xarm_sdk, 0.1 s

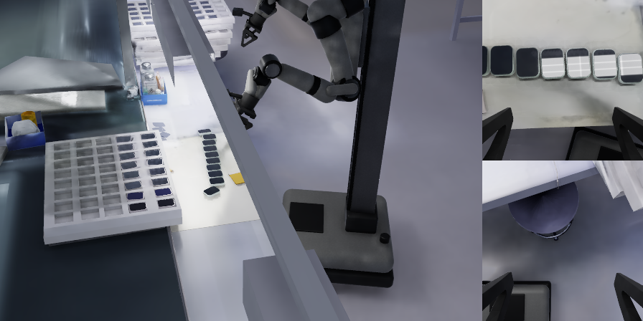R 433 -307 145, 50 -1 -86, 0 -100 2, 89. L 395 378 104, 51 16 -85, 30 -95 0, 89. Base. Camera 141 2114 1079, 11 -84 -53, -99 -13 0
right.set_servo_cartesian([433.3, -306.8, 144.8, 179.0, -30.2, 0.5])
right.set_gripper_position(841)
left.set_servo_cartesian([395.5, 377.8, 104.3, -179.7, -32.2, 17.2])
left.set_gripper_position(840)
base.move(0.0, 0.0, 0.0)

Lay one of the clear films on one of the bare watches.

right.set_servo_cartesian([433.4, -306.8, 144.9, 179.0, -30.3, 0.5])
left.set_servo_cartesian([395.4, 377.8, 104.4, -179.8, -32.2, 17.2])
base.move(9.7, -3.1, -0.4)
